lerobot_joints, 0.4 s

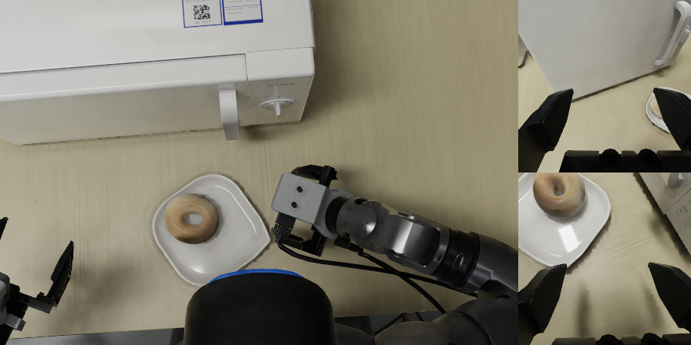R joints -32 -54 41 -42 48 55 3, 204 -40 64, 29 58 -76, 92 -39 6, 80. L joints 10 19 77 -42 -16 49 -84, 164 272 184, 89 -37 -26, -39 -92 -1, 82. Camera 99 7 959, 16 -1 -99, -6 -100 0
{"right_j1.pos": -32.3, "right_j2.pos": -54.3, "right_j3.pos": 40.8, "right_j4.pos": -41.7, "right_j5.pos": 48.4, "right_j6.pos": 54.6, "right_j7.pos": 2.9, "right_grip.pos": 98, "left_j1.pos": 9.6, "left_j2.pos": 19.4, "left_j3.pos": 77.5, "left_j4.pos": -41.7, "left_j5.pos": -16.4, "left_j6.pos": 49.1, "left_j7.pos": -83.9, "left_grip.pos": 100}

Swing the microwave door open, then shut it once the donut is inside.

{"right_j1.pos": -35.5, "right_j2.pos": -23.6, "right_j3.pos": 43.6, "right_j4.pos": -38.2, "right_j5.pos": 56.6, "right_j6.pos": 72.3, "right_j7.pos": -22.8, "right_grip.pos": 100, "left_j1.pos": 9.6, "left_j2.pos": 19.4, "left_j3.pos": 77.5, "left_j4.pos": -41.7, "left_j5.pos": -16.4, "left_j6.pos": 49.1, "left_j7.pos": -83.9, "left_grip.pos": 100}
